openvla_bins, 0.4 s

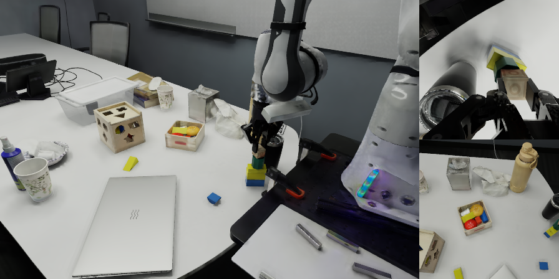R 156 25 815, -1 85 53, -91 21 -36, 29. Camera 599, 1 -85 -53

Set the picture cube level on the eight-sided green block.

128 128 129 128 128 128 154
